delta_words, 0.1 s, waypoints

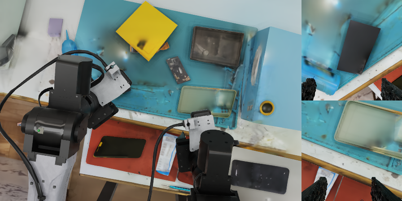R 70 703 -166, -8 95 31, 99 4 15, 51. L -157 684 -63, 5 99 13, 60 8 -79, 72. Camera 831, -5 99 -12, 100 5 0

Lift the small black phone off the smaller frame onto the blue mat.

R right 33 up 13 near 44 tipaway 1 cw 11 tipright 2 open 1 L right 9 down 29 away 1 tipnear 7 cw 13 tipleft 3 close 2
